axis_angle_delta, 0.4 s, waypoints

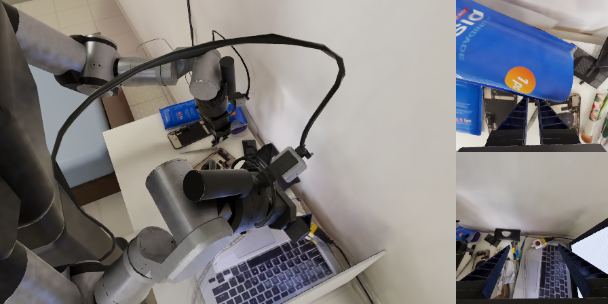R 438 -220 224, 79 12 -60, 13 -99 -3, 103. L 432 127 13, 14 2 -99, 17 -99 0, 19. Camera 200 -414 761, 26 52 -81, 90 -44 0

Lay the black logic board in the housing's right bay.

left position: -1.6 -0.1 2.0; rotation: 0.00 -0.13 0.99 10.6; gripper: 0.6
